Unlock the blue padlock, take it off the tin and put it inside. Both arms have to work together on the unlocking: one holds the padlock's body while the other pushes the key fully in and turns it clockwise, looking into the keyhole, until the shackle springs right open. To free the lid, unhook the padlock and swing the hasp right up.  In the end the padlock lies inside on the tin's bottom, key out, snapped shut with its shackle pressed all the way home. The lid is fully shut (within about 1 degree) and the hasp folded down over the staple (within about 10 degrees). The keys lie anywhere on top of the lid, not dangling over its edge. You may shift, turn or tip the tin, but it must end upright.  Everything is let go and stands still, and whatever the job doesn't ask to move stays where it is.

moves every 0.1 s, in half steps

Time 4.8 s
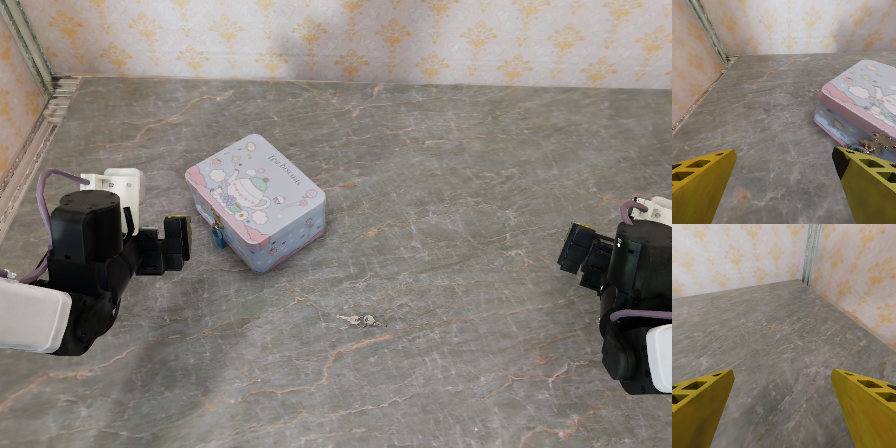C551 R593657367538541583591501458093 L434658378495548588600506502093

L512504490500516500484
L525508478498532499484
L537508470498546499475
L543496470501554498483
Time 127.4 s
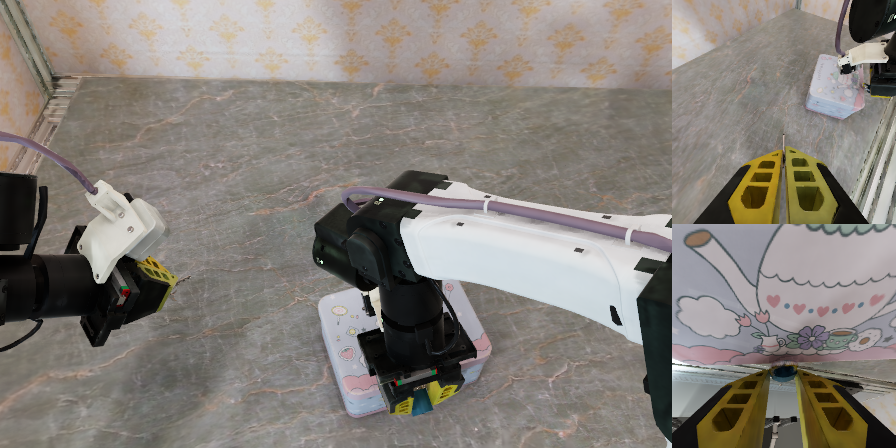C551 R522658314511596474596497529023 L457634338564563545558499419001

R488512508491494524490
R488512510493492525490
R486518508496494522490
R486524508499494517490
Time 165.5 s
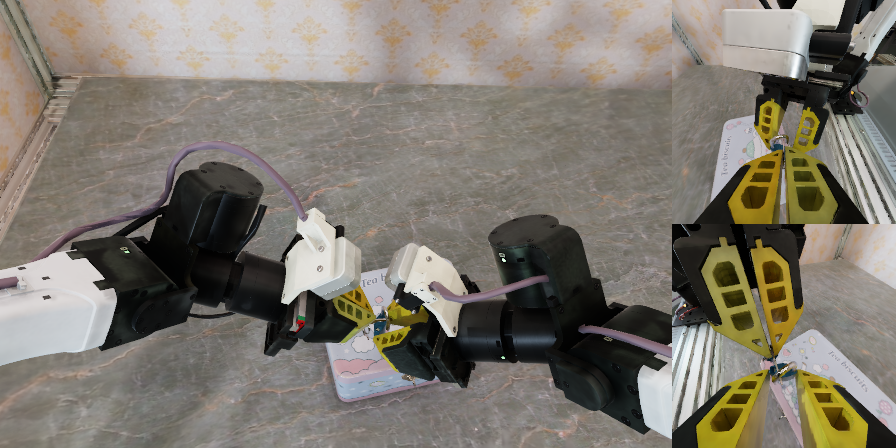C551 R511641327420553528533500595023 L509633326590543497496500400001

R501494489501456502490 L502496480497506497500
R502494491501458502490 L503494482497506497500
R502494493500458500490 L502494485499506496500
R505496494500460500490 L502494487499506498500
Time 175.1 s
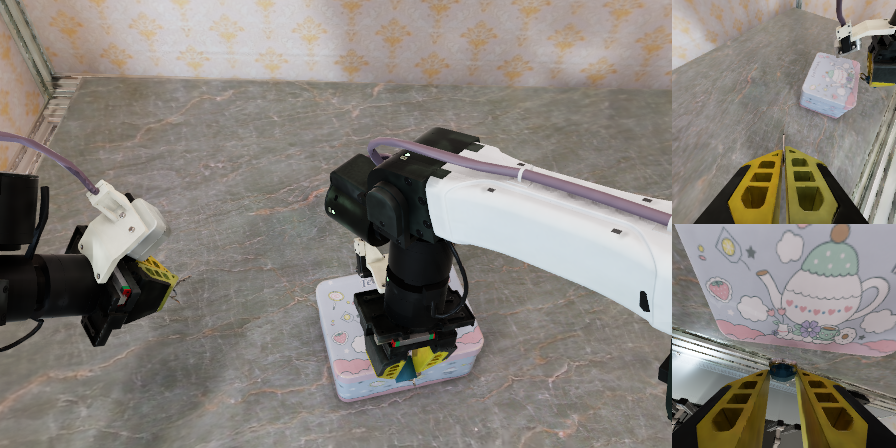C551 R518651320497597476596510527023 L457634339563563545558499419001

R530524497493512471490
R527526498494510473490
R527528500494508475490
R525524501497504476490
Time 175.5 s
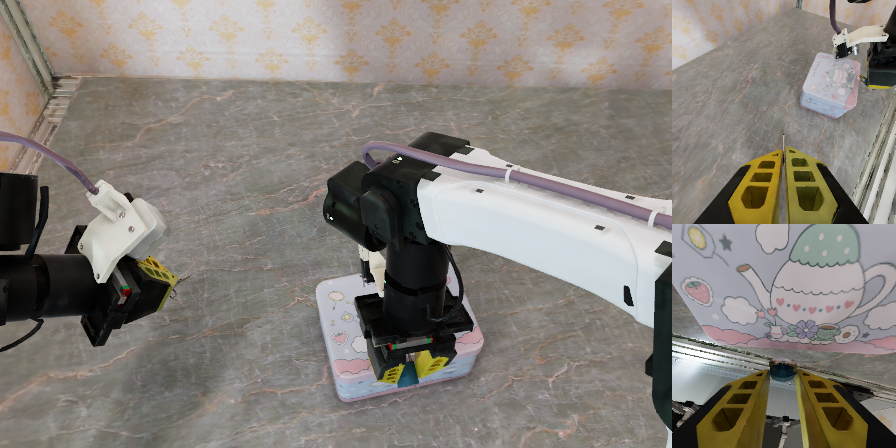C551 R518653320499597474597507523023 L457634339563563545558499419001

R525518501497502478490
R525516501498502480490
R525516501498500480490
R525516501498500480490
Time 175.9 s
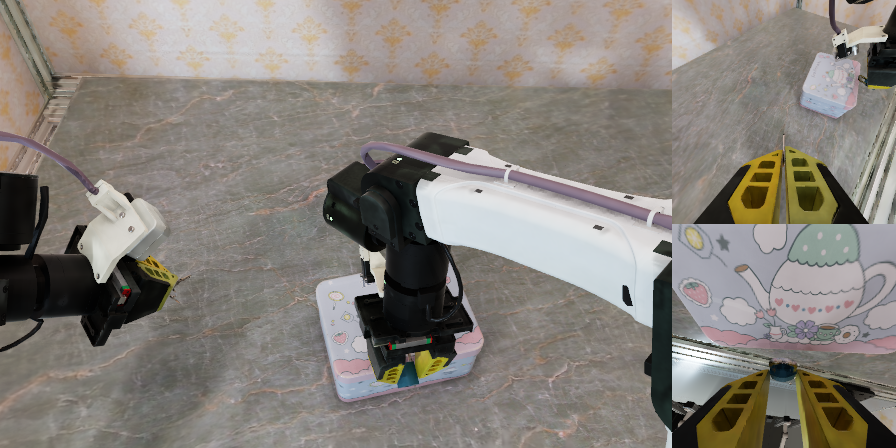C551 R519653320500597474597507522023 L457634339563563545558499419001

R525516501498500480490
R523514501499500482490
R517506501500500487490
R509500502500500492490
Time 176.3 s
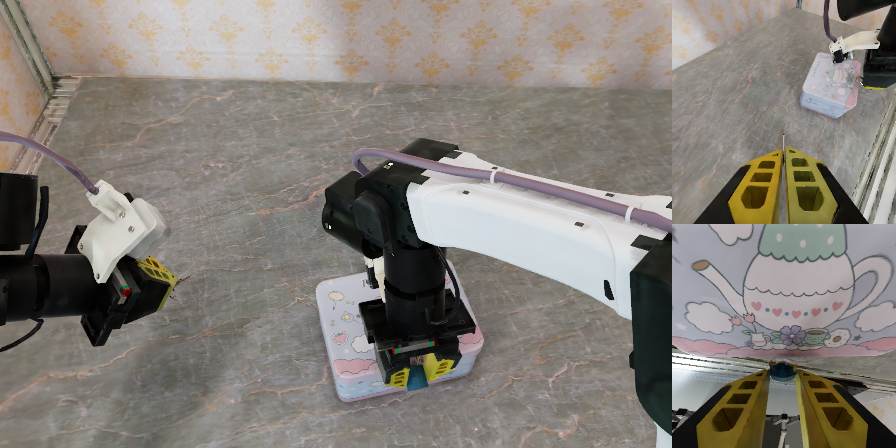C551 R521655320507596473598499522023 L457634339563563545558499419001

R504498501
hold
hold
hold
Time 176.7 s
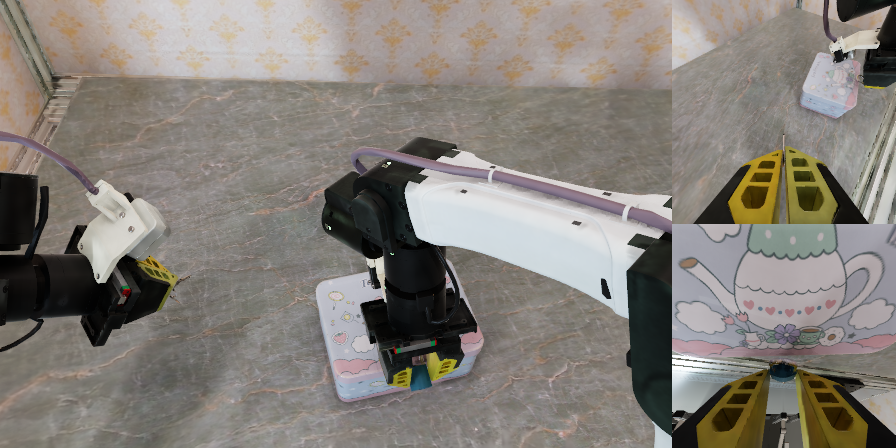C551 R522655320509596473597498522023 L457634339563563545558499419001

R496498499
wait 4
R499502496499500504490
R500504494
R502508493500498506490
R502510491500498506490
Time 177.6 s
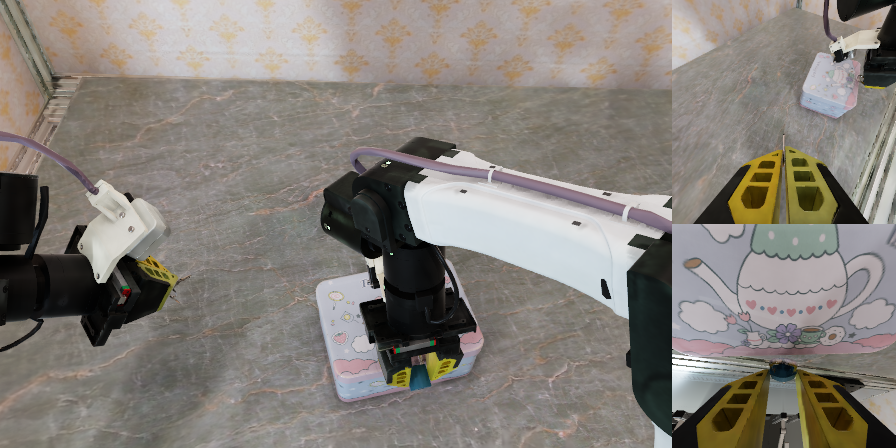C551 R522655319509596472597497522023 L457634339563563545558499419001

R502512493500498506490
R497510497502498508490
R494508500503498510490
R494510500503498510490
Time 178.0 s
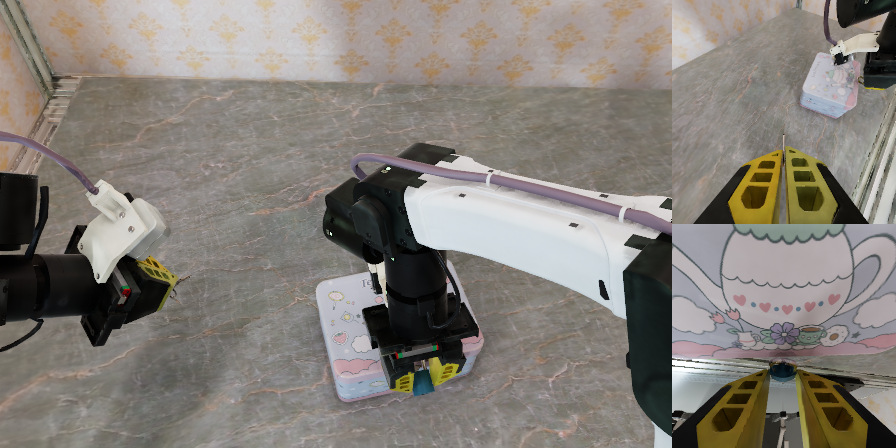C551 R523656319510595472597497522023 L457634339563563545558499419001

R494510500503498510490
R496512499503498510490
R494512500503498510490
R494512500503498510490
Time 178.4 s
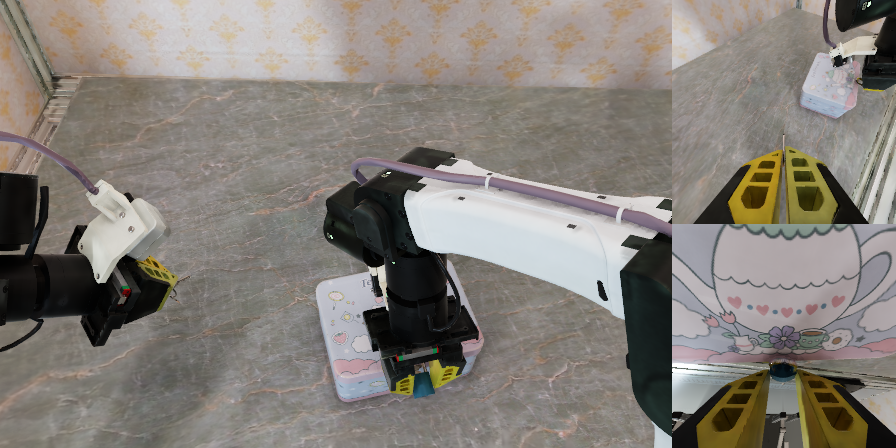C551 R523657319510595472597497522023 L457634339564563545558499419001

R494512502503498510490
R494512502503498510490
R494510502503498510490
R500500500500500500490
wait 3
R495500497499498504490
R493502496498498507490
R491504497497498511490
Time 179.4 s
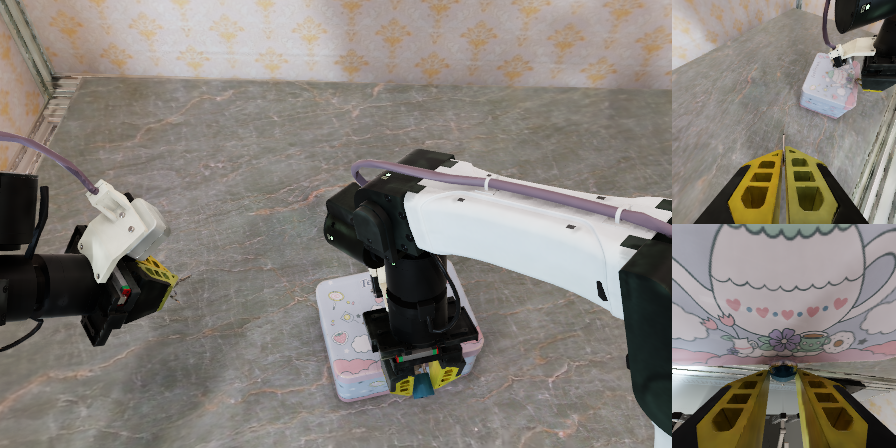C551 R523658319509595472597497522023 L457634339564563545558499419001

R488504495498496513490
R486504496498496513490
R486506496499496511490
R485506498499496511490
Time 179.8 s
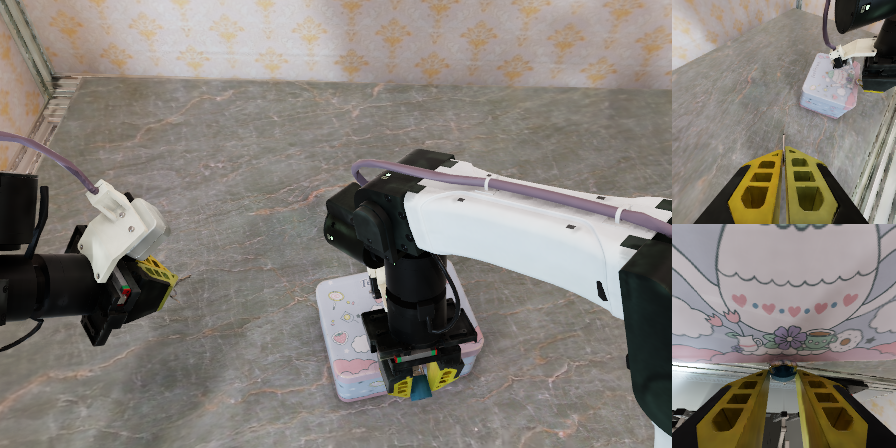C551 R522657318508595470598499522023 L457634339564563545558499419001

R485506498501496510490
R483506499501496510490
R483506499501496510490
R484506501501496510490
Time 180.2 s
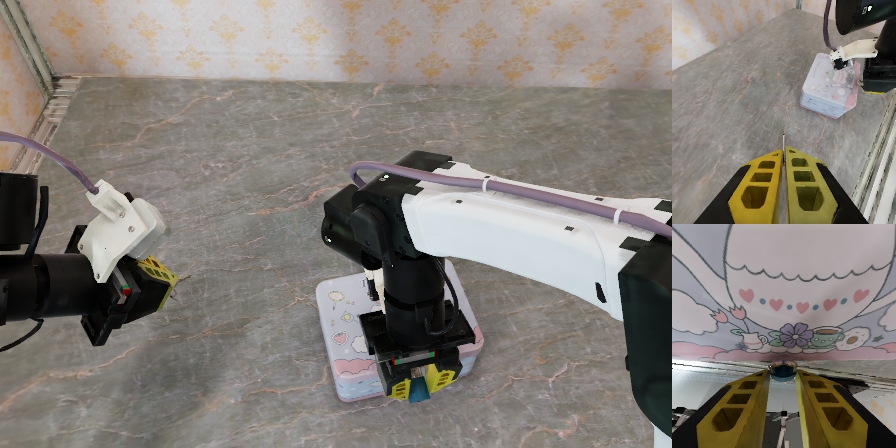C551 R522657317508595470597499523023 L457634339564563545558499419001

R486506502501498510490
R487506504500498508490
R487506504502498508490
R487506504502498508490
R489506503502498508490
R492504502500498506490
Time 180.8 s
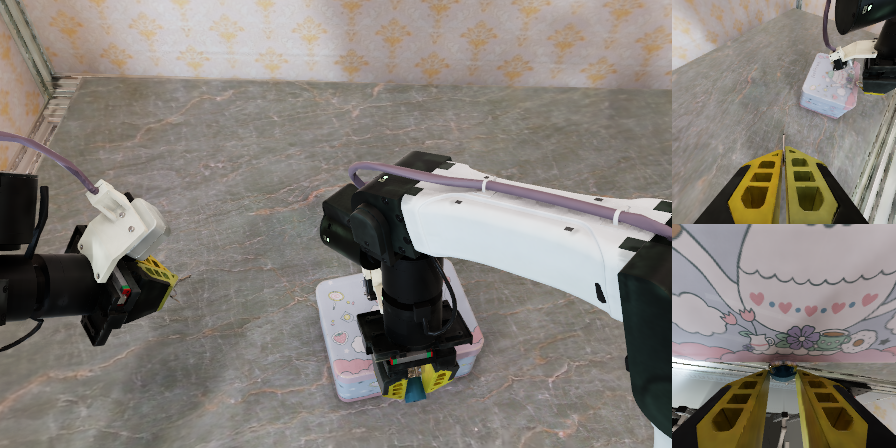C551 R521658317506595470597501523023 L457634339564563545558499419001

R494504502
R494504502
R497504503
R497504503
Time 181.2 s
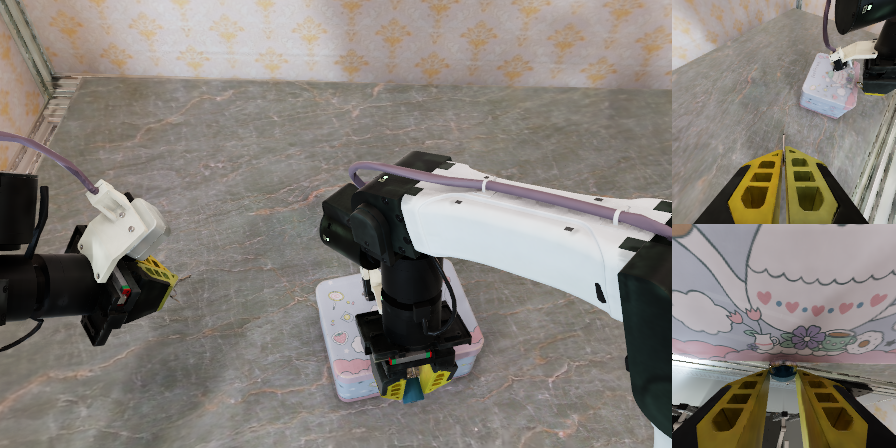C551 R520658317505595470597502523023 L457634339564563545558499419001

R499504502
R500492500502496501490
R501480496502492501490
R504476480502478499490
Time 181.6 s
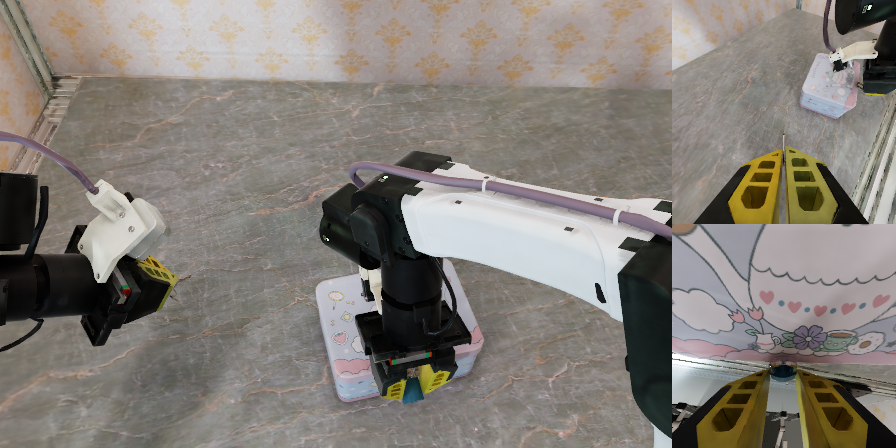C551 R520658317505595470597503525023 L457634339564563545558499419001

R509472466501466498490
R516472462501454496490
R527474465502450493490
R536476472502448491490
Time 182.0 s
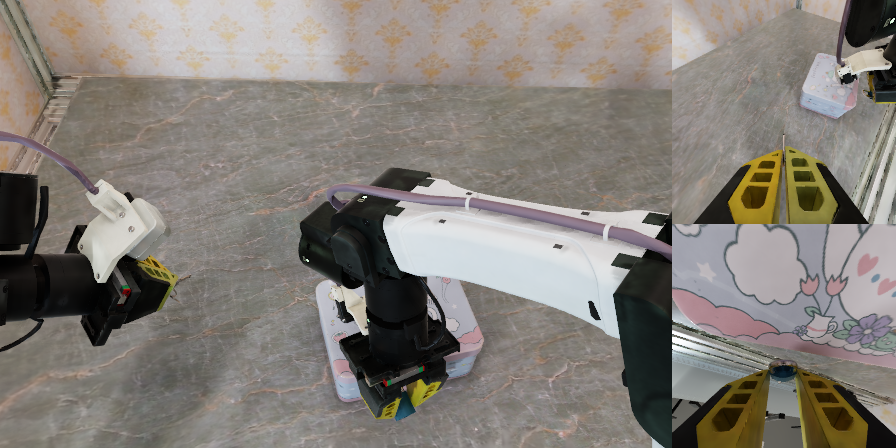C551 R517658313508595471589506545023 L457634339564563545558499419001

R541478477500446487490
R540480481502444487490
R544482480502442485490
R546484480499442484490
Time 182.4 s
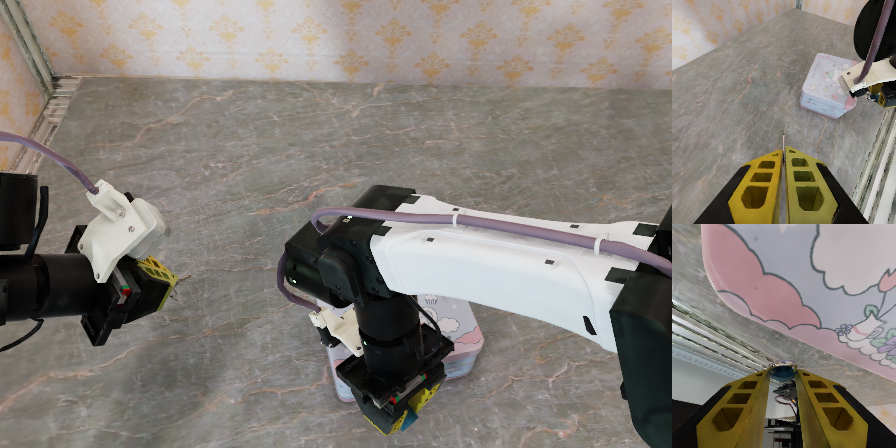C551 R518659310516596476573505568023 L457634339564563545558499419001

R545482482499442484490
R543482485501442483490
R543482485501442481490
R544482487501442481490
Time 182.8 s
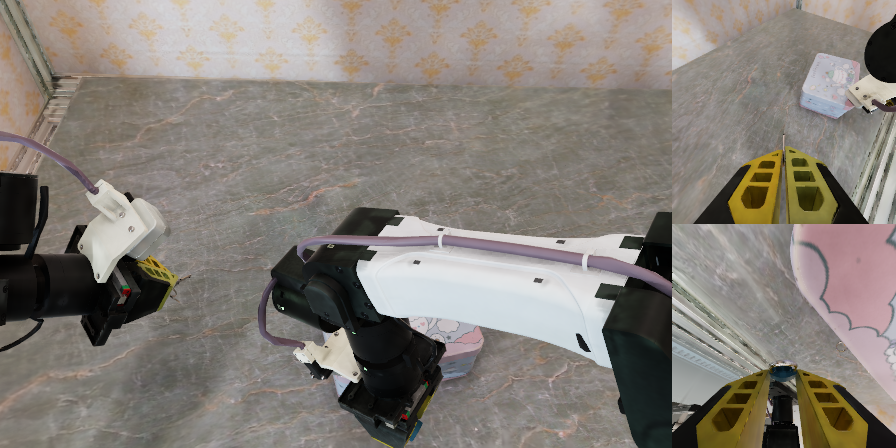C551 R519660308524595482552504586023 L457634339564563545558499419001

R545482489501442483490
R545484489501442483490
R541482492504442484490
R534484496505442488490
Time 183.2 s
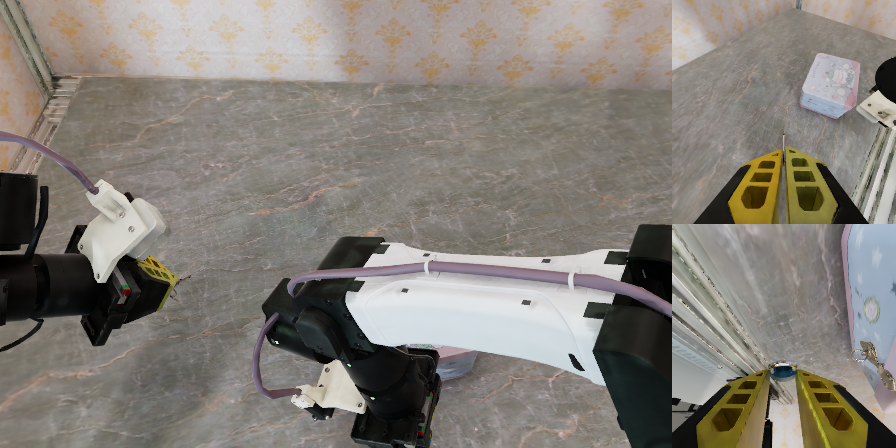C551 R522662306533594488526504596023 L457634339564563545558499419001

R527490500505442490490
R525502505506446492490
R521510508506450492490
R519510513506458494490
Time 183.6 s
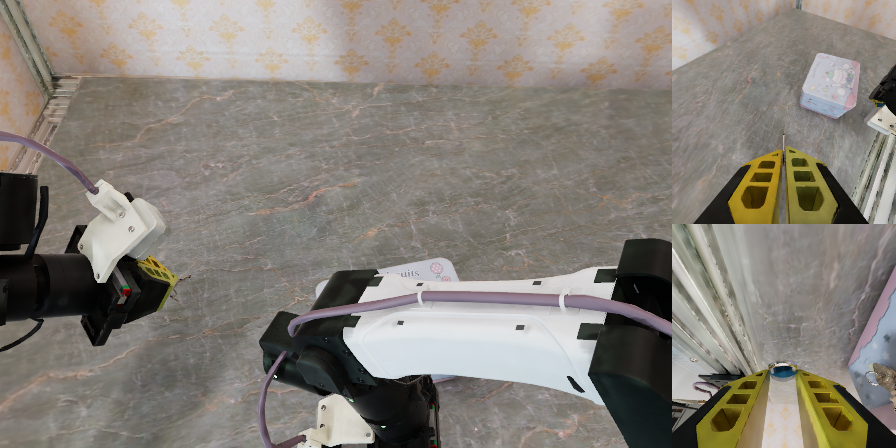C551 R524666304536593495501505600023 L457634339564563545558499419001

R515506514509464495490
R512504513509470495490
R512500511508474493490
R512498511506478494490
